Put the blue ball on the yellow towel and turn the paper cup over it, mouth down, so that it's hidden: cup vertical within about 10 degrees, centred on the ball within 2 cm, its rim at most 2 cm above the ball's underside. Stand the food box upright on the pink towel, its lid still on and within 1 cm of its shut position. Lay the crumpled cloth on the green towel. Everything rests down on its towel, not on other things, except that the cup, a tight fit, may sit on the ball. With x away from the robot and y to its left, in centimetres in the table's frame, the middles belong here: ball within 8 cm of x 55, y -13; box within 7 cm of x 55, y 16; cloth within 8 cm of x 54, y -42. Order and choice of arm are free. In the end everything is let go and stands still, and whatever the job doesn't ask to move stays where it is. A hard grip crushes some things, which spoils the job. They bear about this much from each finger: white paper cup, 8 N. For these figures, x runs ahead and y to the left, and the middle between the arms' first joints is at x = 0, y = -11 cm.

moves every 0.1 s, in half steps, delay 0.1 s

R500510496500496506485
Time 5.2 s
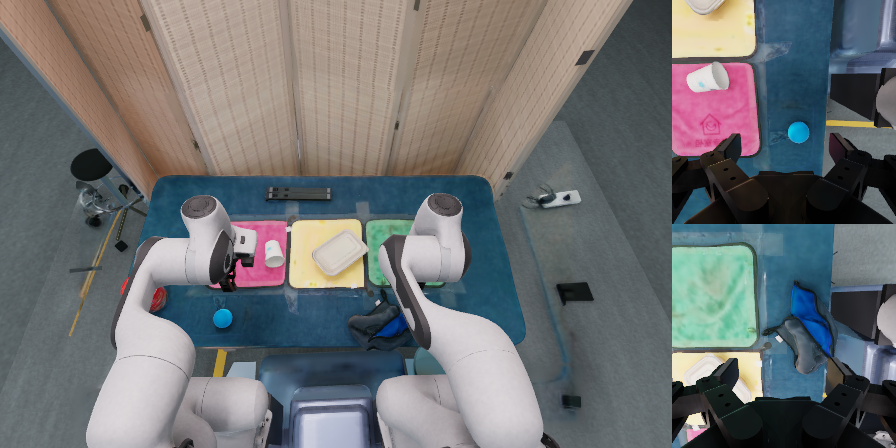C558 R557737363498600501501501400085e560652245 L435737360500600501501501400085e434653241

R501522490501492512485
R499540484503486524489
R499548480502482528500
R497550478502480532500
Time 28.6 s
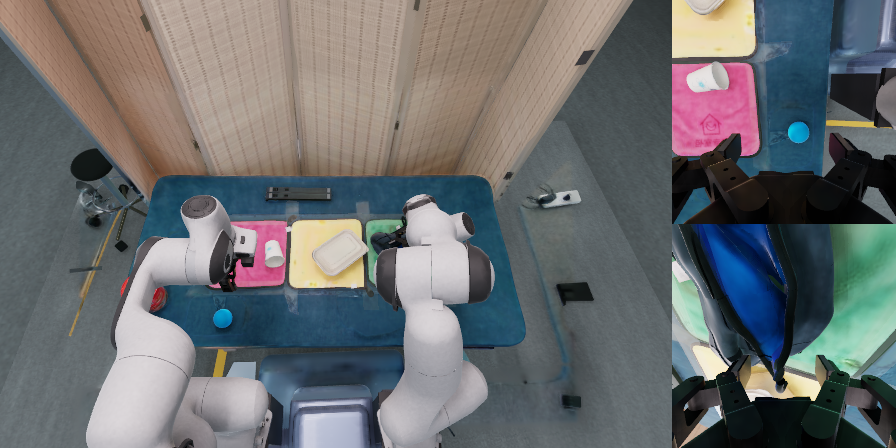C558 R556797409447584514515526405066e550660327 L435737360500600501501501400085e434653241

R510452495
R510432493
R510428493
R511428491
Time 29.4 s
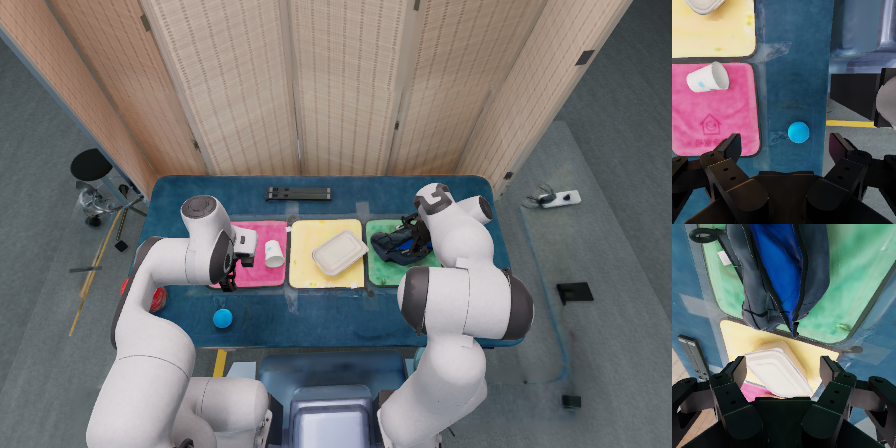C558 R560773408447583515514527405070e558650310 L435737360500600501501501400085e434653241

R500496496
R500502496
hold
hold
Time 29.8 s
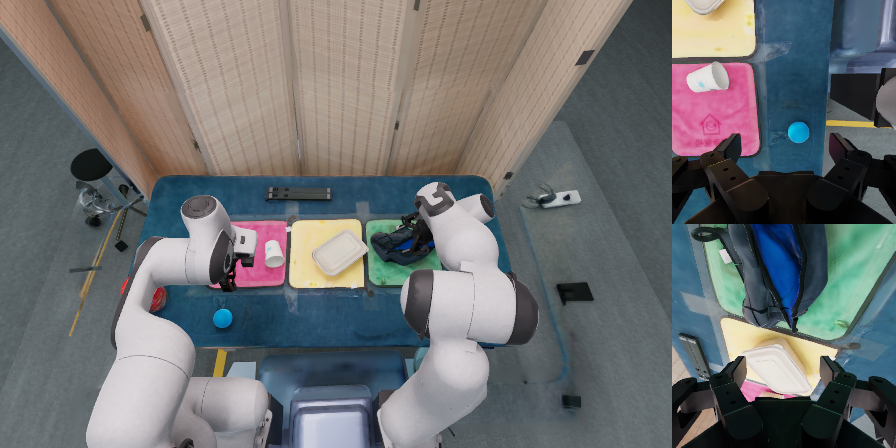C558 R560772408447583515515526405070e559649309 L435737360500600501501501400085e434652242

hold
L509510515494494496460
L518520527488490493460
L529532546481486489460
L537534554481482489460
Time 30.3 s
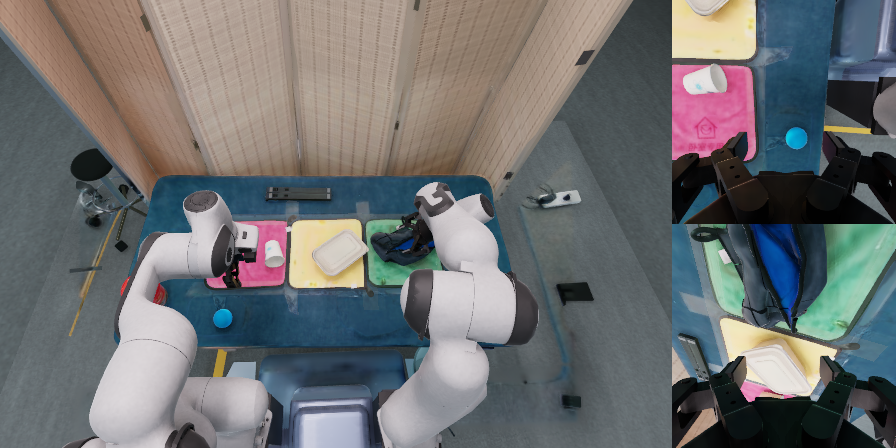C558 R560772407447584514515526405070e559649309 L437740363504600496506495400068e434650248

L531526544484484491466
L530526542484486491475
L531528544481482489484
L529528544483484489493
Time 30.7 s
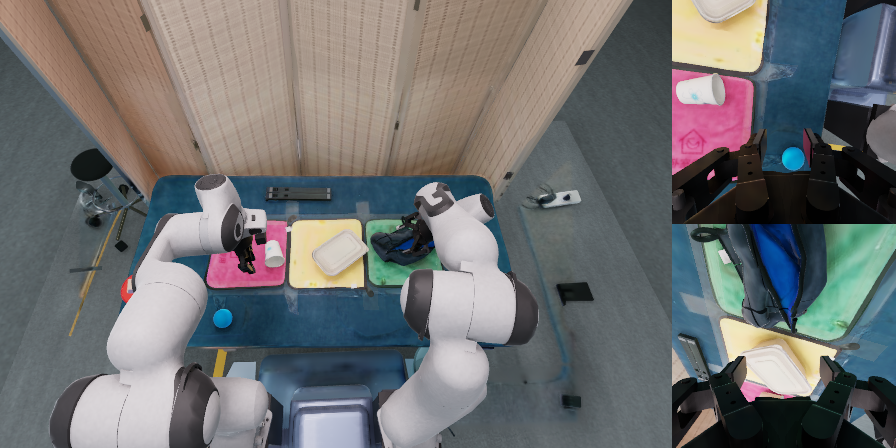C558 R560772407447584514515526405070e559649309 L444746372512598485517483403033e434645268

L529532548483486489500
L533528546483482489500
L530526542483484489500
L531530548483486489500
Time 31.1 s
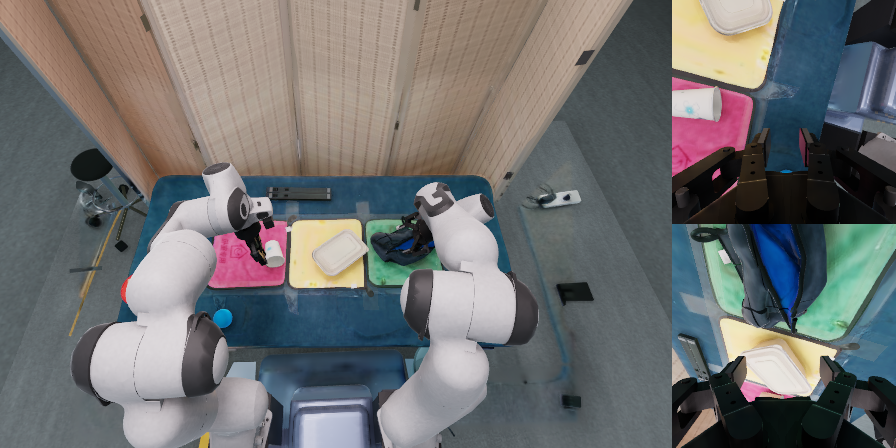C558 R560772407447584514515526405070e559649309 L450753381522594474527469409030e434645287

L533528546481482489500
L529526544483486491500
L529532548483486489500
L533528548481482487500
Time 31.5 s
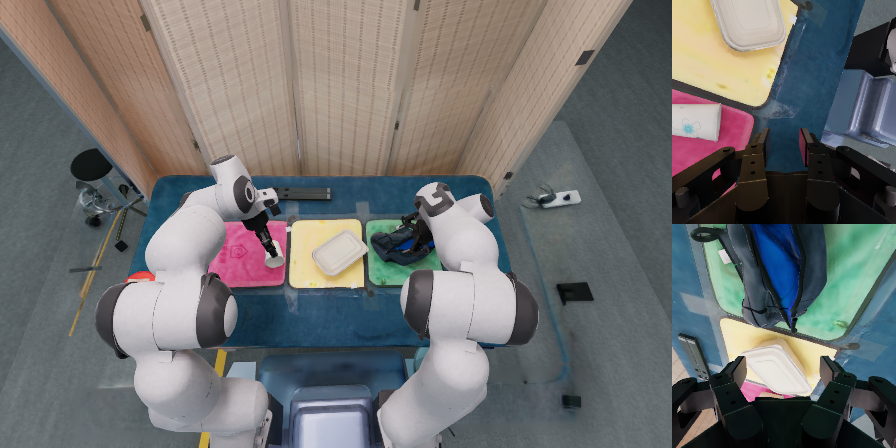C558 R560772407447584514515526405070e559649308 L456759390532588466534456417030e434649305

L527526544483484489500
L527530546483486491500
L533528546481482489500
L531524544483484489500
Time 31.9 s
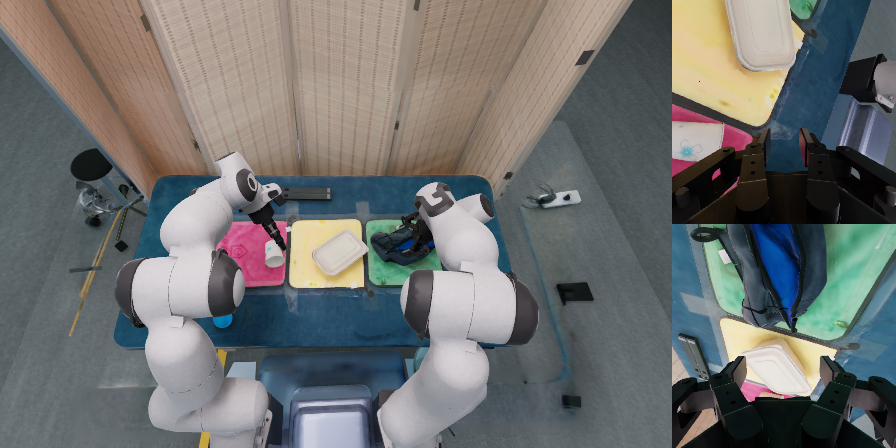C558 R560772407447584514515526405070e559649308 L462765399543581460540443428030e434656319

L527532548483484489500
L533530548481482489500
L529526546483486489500
L529532548483486489500
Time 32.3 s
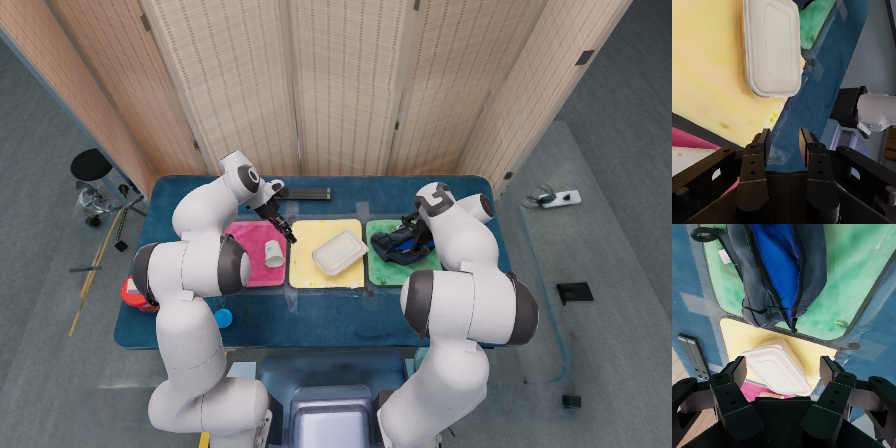C558 R560772407447584514515526405070e559649308 L468771408554572456543431441030e433665332

L533528550481482489500
L529524544485484489500
L529530546485486489500
L529526544483484489500
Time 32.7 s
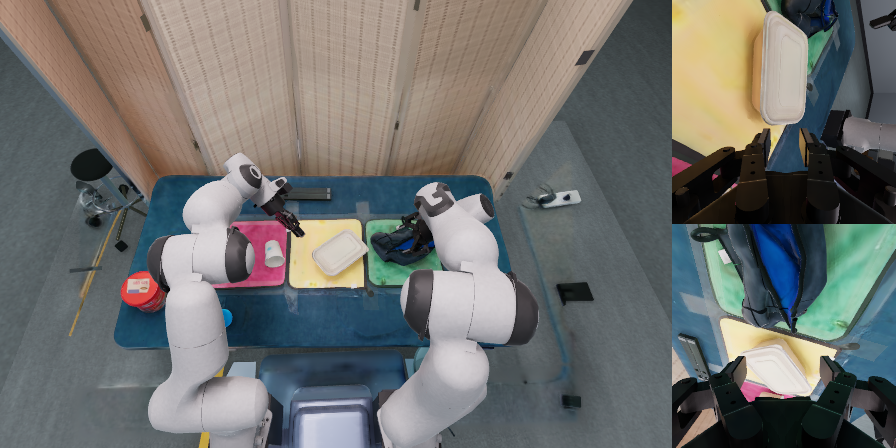C558 R560772407447584514515526405070e559649308 L474778417564562454543422455030e432678343

L527526546483486489500
L514518527490492493500
L513508521492494496500
L515504519492492496500
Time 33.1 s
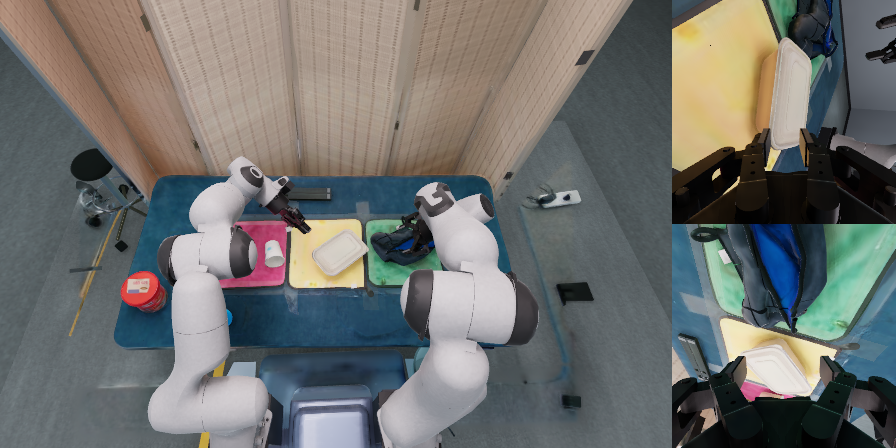C558 R560772407447584514515526405070e559649308 L479782424571554455542416466030e431689350

L515514523492492494500
L511518519492494496500
L509508515494496496500
L509502513496496496500
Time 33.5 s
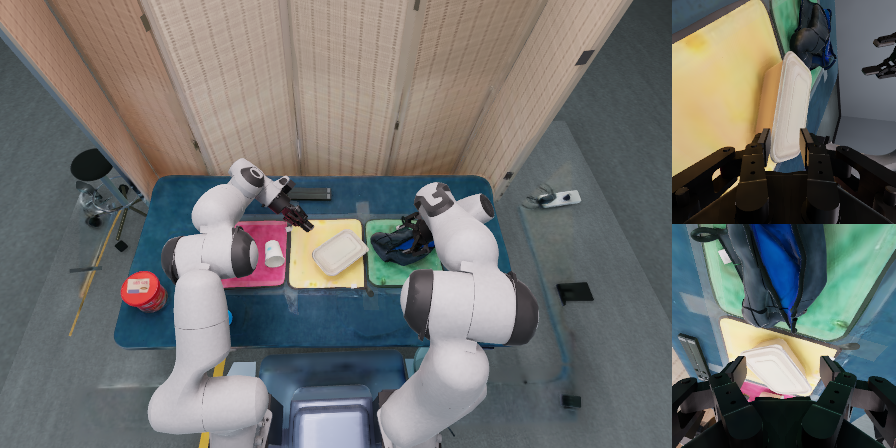C558 R560772407447584514515526405070e559649308 L481785427575549456541413472030e430694352

L507506512494494498500
L505510512494494498500
L507508514496496496500
L508504506
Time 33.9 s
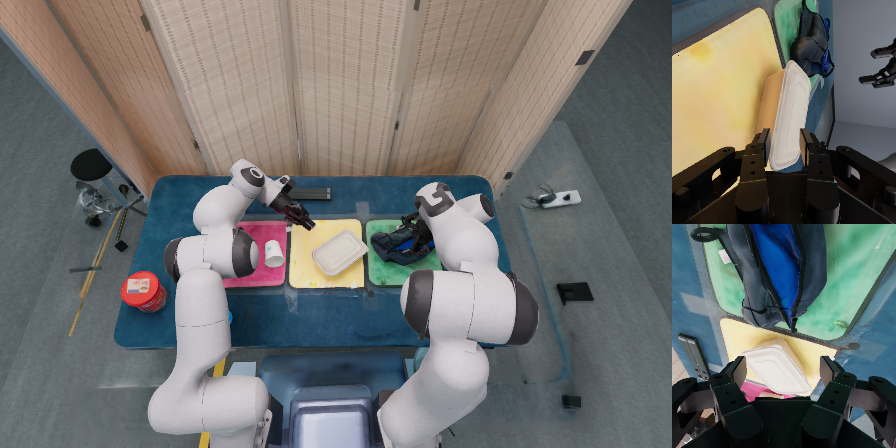C558 R560772407447584514515526405070e559649308 L483786430577547457541412477030e430697354

L504502504
hold
hold
hold
